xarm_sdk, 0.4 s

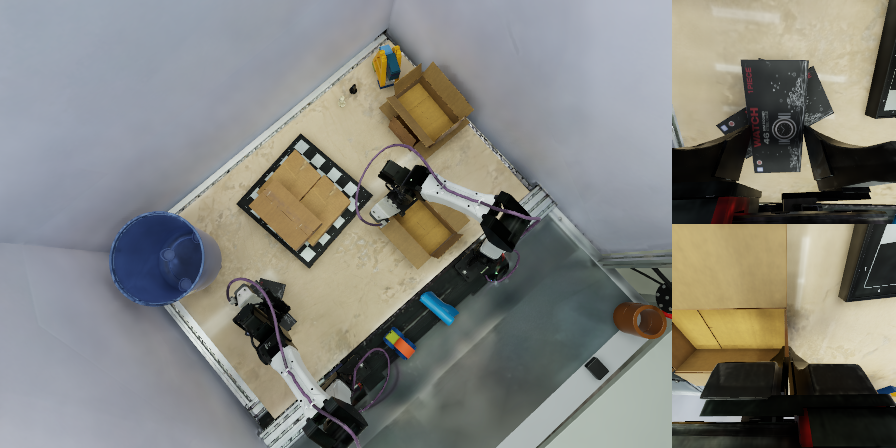R 302 -228 51, -4 16 -99, 100 3 -3, 2. L 316 328 62, 48 3 -87, 7 -100 0, 80. Camera 276 84 1353, 8 -7 -99, -66 -75 0
right.set_servo_cartesian([302.0, -228.4, 50.8, -178.0, -9.3, 91.1])
right.set_gripper_position(20)
left.set_servo_cartesian([315.7, 328.0, 62.0, 179.8, -29.1, 4.2])
left.set_gripper_position(791)

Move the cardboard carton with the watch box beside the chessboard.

right.set_servo_cartesian([305.4, -227.7, 95.3, -179.1, -9.5, 91.3])
right.set_gripper_position(0)
left.set_servo_cartesian([308.4, 331.5, 86.3, 179.7, -27.4, 3.8])
left.set_gripper_position(708)
